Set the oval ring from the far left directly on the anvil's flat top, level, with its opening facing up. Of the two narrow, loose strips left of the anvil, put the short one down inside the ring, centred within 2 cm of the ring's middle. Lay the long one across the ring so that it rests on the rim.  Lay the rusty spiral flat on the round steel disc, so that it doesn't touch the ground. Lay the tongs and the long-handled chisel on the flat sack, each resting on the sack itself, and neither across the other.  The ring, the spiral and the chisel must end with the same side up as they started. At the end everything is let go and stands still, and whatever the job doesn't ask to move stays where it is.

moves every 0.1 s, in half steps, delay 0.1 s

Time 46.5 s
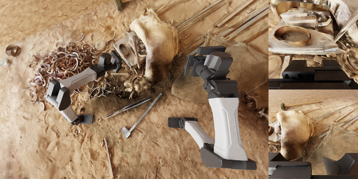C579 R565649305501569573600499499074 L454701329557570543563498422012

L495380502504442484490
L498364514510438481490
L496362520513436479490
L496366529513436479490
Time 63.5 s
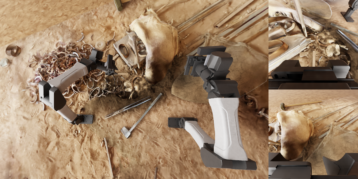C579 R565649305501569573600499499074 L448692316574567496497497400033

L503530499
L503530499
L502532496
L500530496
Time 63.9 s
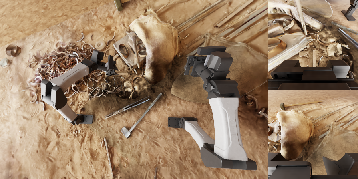C579 R565649305501569573600499499074 L448695316574567496497497400033

L500528496
L502524496
L502524496
L500524496
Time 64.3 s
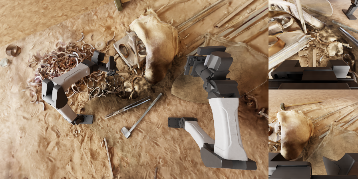C579 R565649305501569573600499499074 L448697316574567496497497400033

L500524496
L500524494
L500524496
L500522494
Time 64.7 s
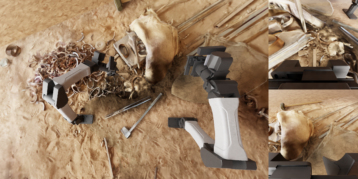C579 R565649305501569573600499499074 L448699316574567496497497400033

L500518494
L499516493
L499516493
L499516493
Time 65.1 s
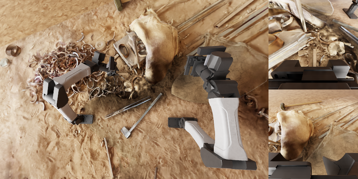C579 R565649305501569573600499499074 L448700316575567496497497400033

L500512494
L501506498
L501506498
L501506498
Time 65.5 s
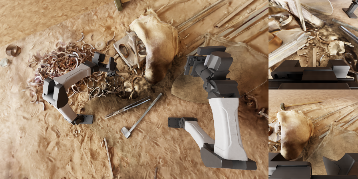C579 R565649305501569573600499499074 L448701316575566496497497400033

L501506498
L501506498499502502468
L500506500499502502468
L497504497497500503481
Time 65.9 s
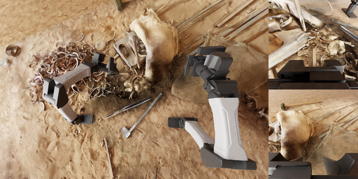C579 R565649305501569573600499499074 L448701316576565496496499400015

L497504492495500502492
L497504492495500502492
L496504494495500502492
L496504494
L496504494
L496504494
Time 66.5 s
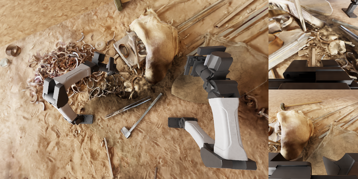C579 R565649305501569573600499499074 L448701317576565496495499400009

L496504494496498505492
L496504494
L496504494
L496504494
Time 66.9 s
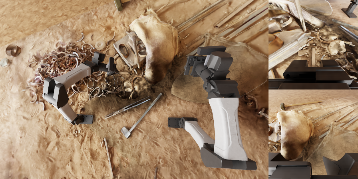C579 R565649305501569573600499499074 L448701317576565496495499400009

L496504494
L496504494
L496504494
L498504495
L498502495
L500502496
L500502496
L500502496
L500484496
L500466496
L499440497
L500414500
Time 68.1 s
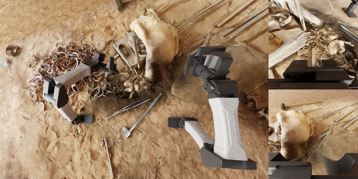C579 R565649305501569573600499499074 L447701315574567494496496400009

L507388509507500494492
L518362525514498487492
L528340547523488482492
L531354550528490479492
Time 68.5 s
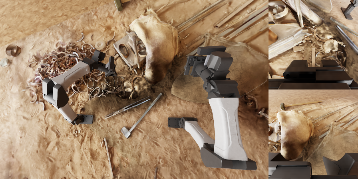C579 R565649305501569573600499499074 L444697311568572488499484401009

L535348556531484478492
L538356564531474478492
L535374560531478478492
L539368571533470479492
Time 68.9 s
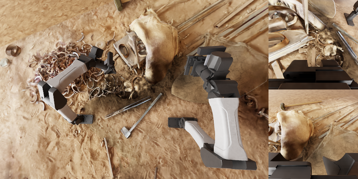C579 R565649305501569573600499499074 L445688314567574494509484402009

L538376568536478476492
L544372581539470475492
L542380574540478473492
L547374585541470474492
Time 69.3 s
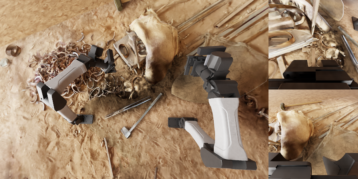C579 R565649305501569573600499499074 L446686316564577502523483404009

L545374580542478472492
L544374575543486470492
L546374580543478470492
L542376574543482470492
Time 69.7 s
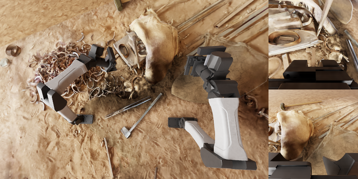C579 R565649305501569573600499499074 L447685319561578510535485407009

L542378570543488470492
L547372579545480471492
L545374573543484470492
L545374569543490470492
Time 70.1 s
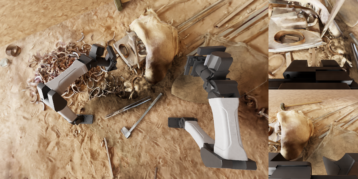C579 R565649305501569573600499499074 L447685322558579518544487411009

L541376563541496470492
L542376574542484472492
L543378573542486472492
L545380569543490470492
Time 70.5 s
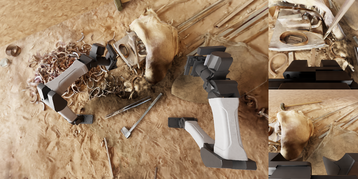C579 R565649305501569573600499499074 L448684323556580523550489414009

L551378580543482470492
L550378582545484471492
L550378582546488469492
L548380581546494467492
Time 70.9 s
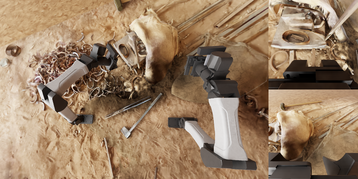C579 R565649305501569573600499499074 L448683323553581525556489418009

L547382583546498467492
L547382583548498468492
L548384581549500466492
L552390594548484468492
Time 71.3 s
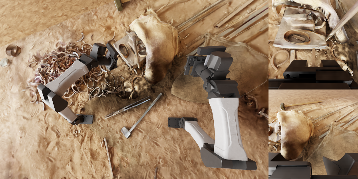C579 R565649305501569573600499499074 L448682323551582527558489420009

L552390594548486468492
L552392592547488470492
L557398602549478471492
L556404600549480471492
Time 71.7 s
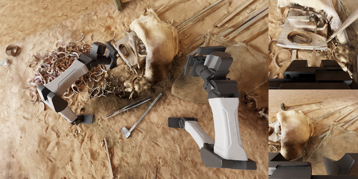C579 R565649305501569573600499499074 L449680324550582529562490422010

L558412609548470473491
L551440591535462480492
L543466583526454485491
L541486578518448488491
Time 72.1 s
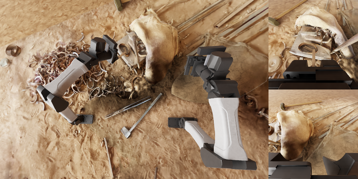C579 R565649305501569573600499499074 L454670336547572551574499433010

L532500572513448490491
L527502566513450490492
L518500551510460491491
L513498540508466492492
